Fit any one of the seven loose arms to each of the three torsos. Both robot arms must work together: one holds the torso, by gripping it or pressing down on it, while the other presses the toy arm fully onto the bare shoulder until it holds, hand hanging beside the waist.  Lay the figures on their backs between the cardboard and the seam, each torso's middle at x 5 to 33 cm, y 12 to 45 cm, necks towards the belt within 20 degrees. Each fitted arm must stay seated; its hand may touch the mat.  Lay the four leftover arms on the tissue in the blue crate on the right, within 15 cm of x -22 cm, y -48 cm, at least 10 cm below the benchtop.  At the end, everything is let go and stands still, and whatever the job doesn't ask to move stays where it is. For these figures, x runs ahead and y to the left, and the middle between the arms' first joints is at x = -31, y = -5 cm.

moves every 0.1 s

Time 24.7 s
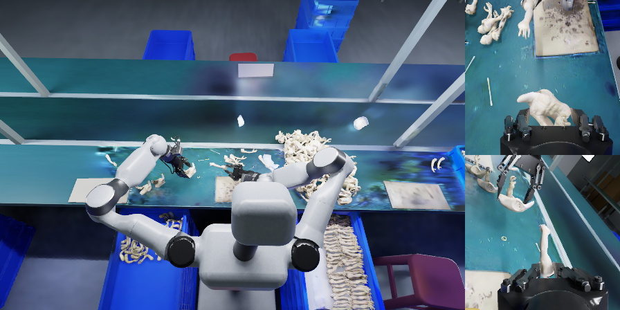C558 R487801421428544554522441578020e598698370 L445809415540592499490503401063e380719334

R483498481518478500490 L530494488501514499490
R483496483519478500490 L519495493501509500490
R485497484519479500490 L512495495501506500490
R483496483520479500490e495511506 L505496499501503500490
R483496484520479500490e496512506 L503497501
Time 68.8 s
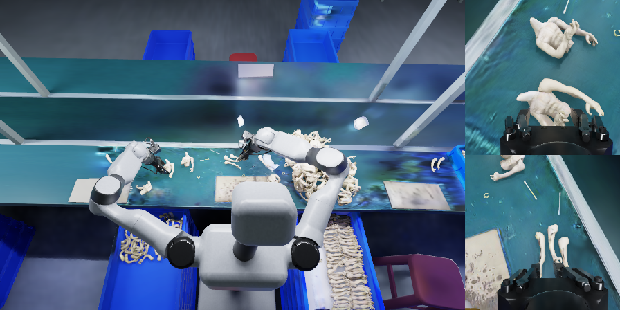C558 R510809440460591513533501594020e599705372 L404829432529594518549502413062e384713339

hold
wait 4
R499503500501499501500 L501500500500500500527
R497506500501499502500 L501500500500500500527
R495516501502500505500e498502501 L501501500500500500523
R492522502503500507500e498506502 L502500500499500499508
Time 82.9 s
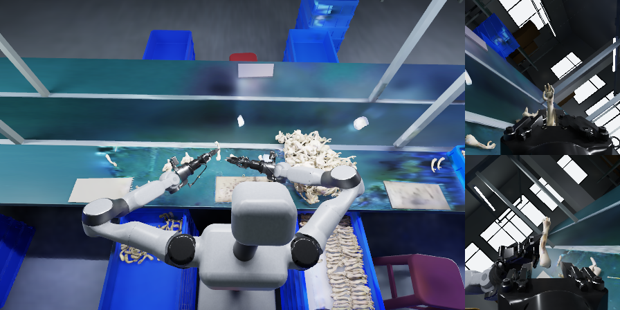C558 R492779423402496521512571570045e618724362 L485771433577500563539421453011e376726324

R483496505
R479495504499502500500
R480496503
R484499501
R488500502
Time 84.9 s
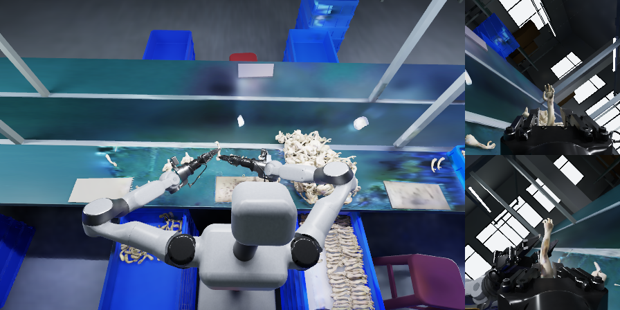C558 R481777425403497523514571569019e613724367 L485771433577500563539421453033e376726323

hold
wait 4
L495500496
L491500492
L481502484501502502500
L473502479502505504500
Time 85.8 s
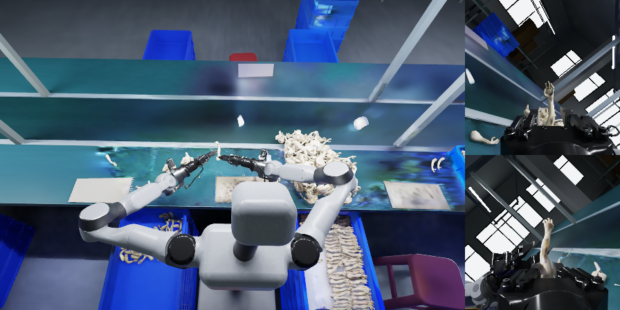C558 R481777425403497523514571569019e613724367 L479771429579501562539422451034e374726318

L461506481503508509540
L455509484505511513540
L448511488507515517540
L445514490508517519525
L443513494509517520513
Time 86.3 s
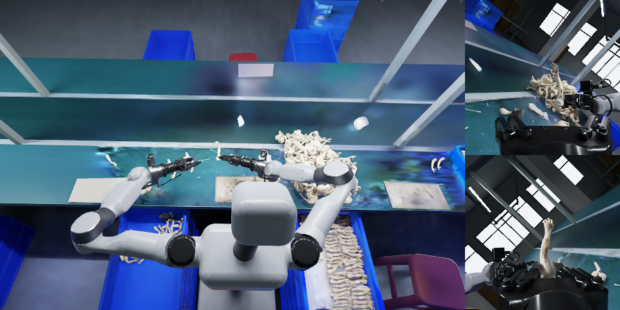C558 R481777425403497523514571569019e613724367 L456778419590519539542440432084e373725310

L444514493509518521505
L445513493508518521500
L445513494508518521500
L446513493509518521500
L446513493509519520500
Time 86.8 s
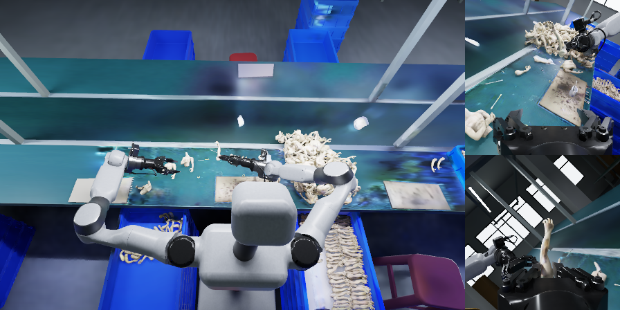C558 R481777425403497523514571569019e613724367 L429786413586549513532467411087e375721318

L446513492508519520500
L446515492508518521500
L447514491508518521500
L439517485508521525500e526436535
L427517482509523528500e522451524
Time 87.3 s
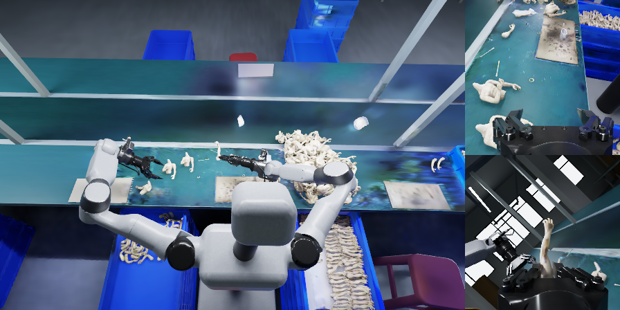C558 R481777425403497523514571569018e613724367 L406795408567574496507489401087e381707330

L426515483508521528500e513470509
L438514486507519523500
L449514488508519520500
L457512490507516518500
L466509490505514514500
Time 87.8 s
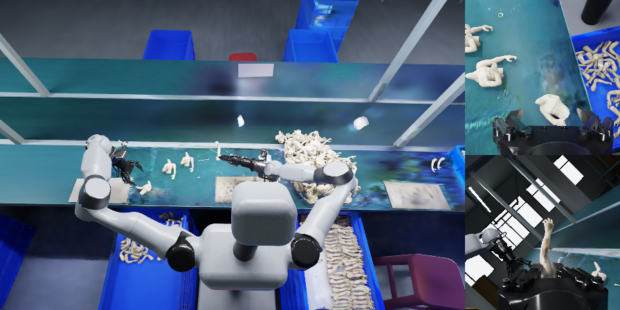C558 R481777425403497523514571569018e613724367 L376802402531595492476499403087e383698329

L478506493503510509500
L487504496502506506500
L495502498501503503500
hold
hold
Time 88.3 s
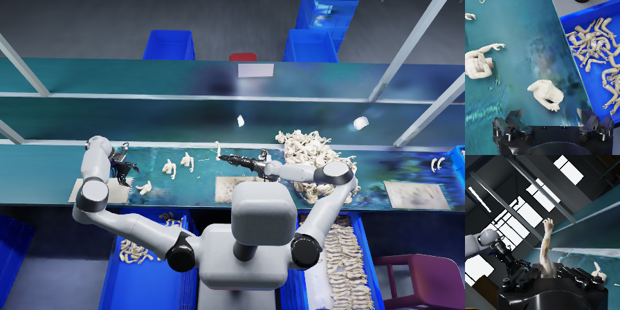C558 R481777425403497523514571569018e613724367 L371804401523597492469500405087e383697327

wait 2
L502506499
L503513499
L506526496
L508535495
L511539494
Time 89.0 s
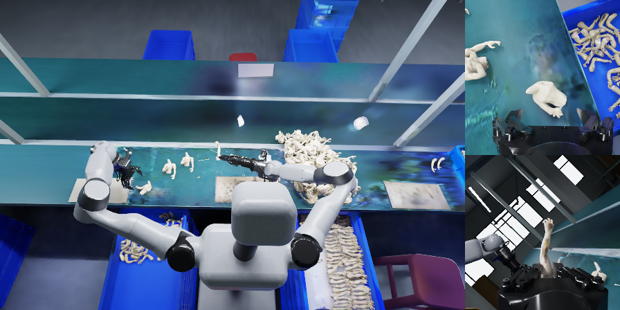C558 R481777425403497523514571569018e613724367 L373814400523597493468501405087e382700329

L511539495e495520504
L509534495e495520502
L510530497
L507520499
L504513498
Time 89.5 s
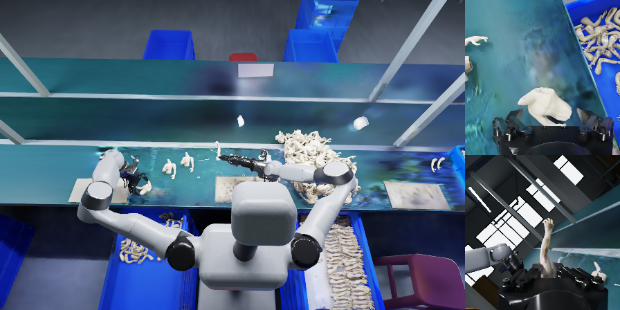C558 R481777425403497523514571569018e613724367 L377828398523597493469500405087e381706330

L501506500500500500460e498507500
L501502500500500500460e498506498
L500501500500499499460
L500500500500500500460
L500500500500500500460
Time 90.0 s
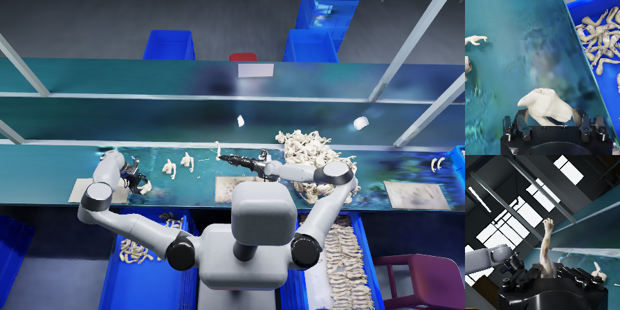C558 R481777425403497523514571569018e613724367 L377829399523597493468501405067e380708330

L500500500499500500460
hold
hold
hold
hold
R499501499503499499490 L500496500
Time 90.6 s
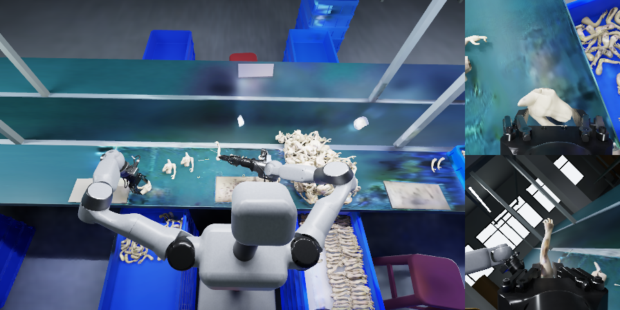C558 R481777425403497523514571569018e612724367 L377829398523597492468500405066e381707330

R499501498506498498490 L500492500
R497503496512496495490 L501482501
R496504495516495493490 L503475501
R494506494522493491490 L510472504501498500490e494498483
R494507493526492490490 L517473506e495498484
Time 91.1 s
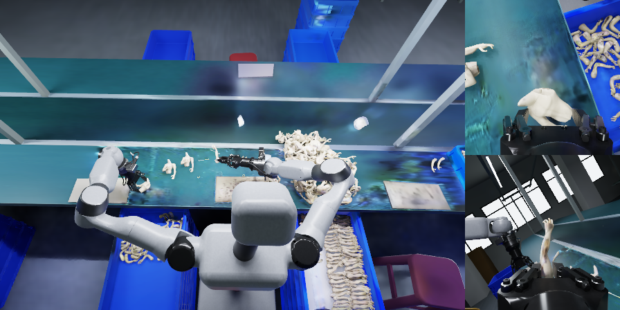C558 R479779422401503513513546588018e609720369 L379820398523597492470499405066e379706326

R494507494527492489490 L529478509501498498490
R494507493526492489490 L535481511501498498490
R494507493527492489490e493487502 L544487510501497499490
R494507492527492489490e496489500 L551490512501496499490
R493504493526492490490 L556493513500496498490
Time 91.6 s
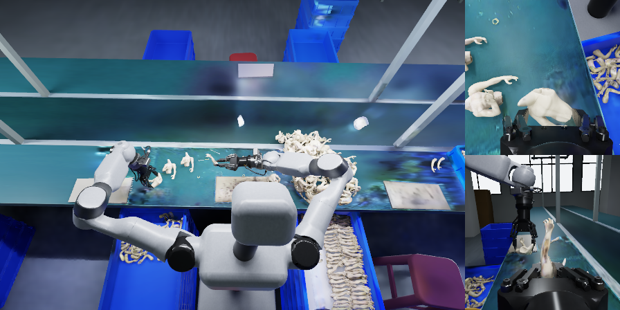C558 R476784418402520504503497600018e604713371 L399813403525597494477500403066e380703325

R491504491526491490490 L556494513500496499490
R492506490527491489490e495487500 L556495512500496499490
R494507490527491489490e500490497 L557495510500497498490
R493503491526492491490 L556495511499496499490
R491504490526491490490 L556496511499496499490
